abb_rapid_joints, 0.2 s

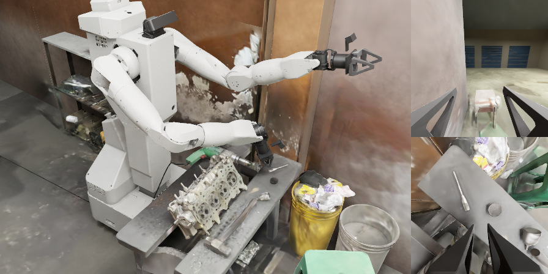R joints -66 -10 93 70 -100 -51 -33, 627 177 86, 27 21 -94, 68 -73 3, 25. L joints 71 4 -12 -49 13 16 -4, 995 178 716, 98 -5 21, -5 -100 0, 89. Camera 1230 -1278 1305, -46 68 -56, 83 56 0
T_ROB_R: MoveAbsJ [-65.8,-9.5,93.0,69.9,-99.7,-50.5,-33.3], vmax, fine, tool0;
T_ROB_R: g_MoveTo 25.2;
T_ROB_L: MoveAbsJ [70.8,3.8,-11.9,-48.6,13.1,16.2,-3.8], vmax, fine, tool0;
T_ROB_L: g_MoveTo 89.1;

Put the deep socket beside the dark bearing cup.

T_ROB_R: MoveAbsJ [-67.1,-10.5,95.9,75.5,-101.8,-48.9,-34.0], vmax, fine, tool0;
T_ROB_R: g_MoveTo 26.0;
